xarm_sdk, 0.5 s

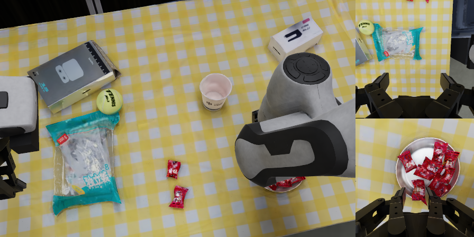R 361 -205 69, -5 -1 -100, -97 -24 6, 35. L 332 252 321, 2 -2 -100, -100 -1 -2, 85. Camera 114 35 880, 40 -6 -91, -16 -99 0
right.set_servo_cartesian([360.9, -205.4, 68.8, 176.8, 0.3, -76.2])
right.set_gripper_position(346)
left.set_servo_cartesian([331.6, 252.3, 321.2, -179.1, -1.0, -89.7])
left.set_gripper_position(850)

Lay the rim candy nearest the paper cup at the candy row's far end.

right.set_servo_cartesian([351.4, -208.4, 42.5, 180.3, 0.2, -73.1])
right.set_gripper_position(348)
